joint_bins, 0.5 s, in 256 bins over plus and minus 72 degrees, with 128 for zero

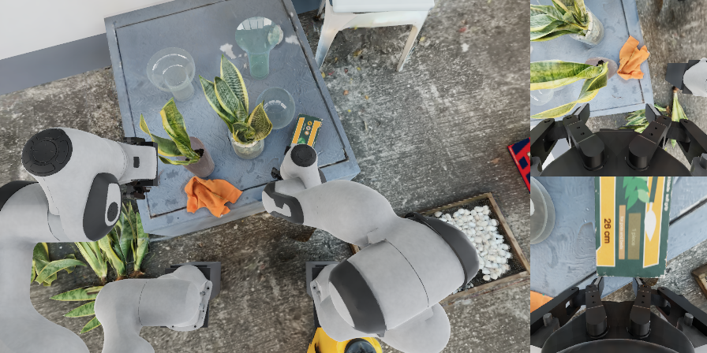R joints 28 3 -3 -156 12 162 -14, 379 -102 373, 3 8 -100, -30 -95 -8, 46. L joints 0 -53 -1 -147 1 106 44, 325 278 721, 20 2 -98, -98 -1 -20, 85. Camera 127 -37 1394, 26 2 -97, -1 -100 -2

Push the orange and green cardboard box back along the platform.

123 138 125 144 127 121 124 138 128 128 128 128 128 128 128 255
